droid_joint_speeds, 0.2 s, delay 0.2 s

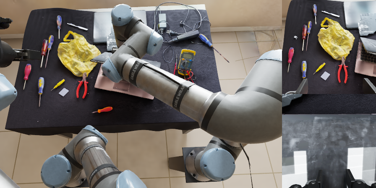R joints -42 -104 -97 -69 90 62, 481 30 174, 0 0 -100, -25 -97 0, 42. L joints -44 -53 -111 -85 71 42, 373 366 414, 47 0 -89, -1 -100 -1, 88. Camera 23 -15 953, 35 -1 -94, -4 -100 0

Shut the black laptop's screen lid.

[0.05, -0.01, -0.11, 0.12, 0.00, 0.05, 0.53, 0.00, 0.00, 0.00, 0.00, 0.00, 0.00, 0.00]
